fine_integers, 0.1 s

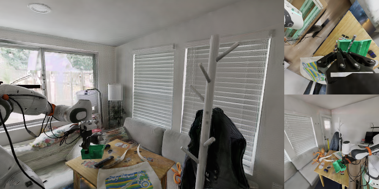R 350 161 112, 1 -2 -100, 66 75 -1, 3. Camera -48 -728 622, 70 70 -13, 71 -71 3
34965,16122,11196,10954,29249,-195,319

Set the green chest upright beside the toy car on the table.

34280,20324,9777,11369,29258,-45,0
